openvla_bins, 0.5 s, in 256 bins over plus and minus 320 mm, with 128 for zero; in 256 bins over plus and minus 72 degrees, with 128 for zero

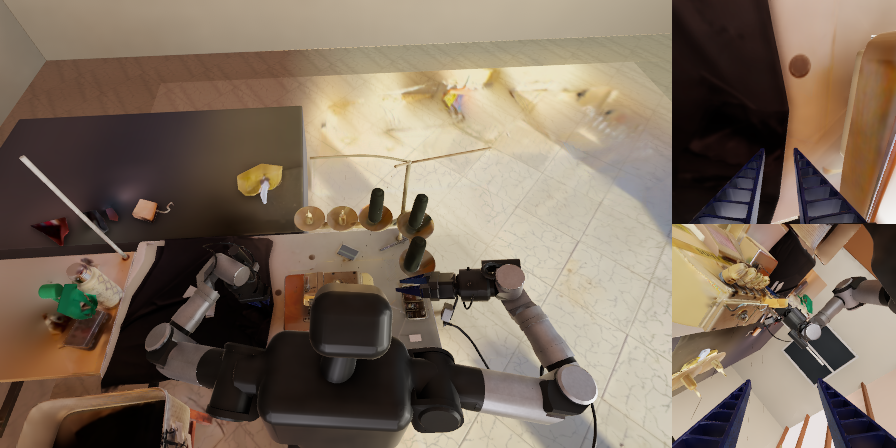R 188 179 1026, -92 14 37, -34 20 -92, 63. L -266 296 1315, 24 53 82, 97 -16 -18, 30. Camera 1313, -1 -56 -83

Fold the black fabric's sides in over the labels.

128 128 128 128 128 128 157 132 130 130 127 128 127 73
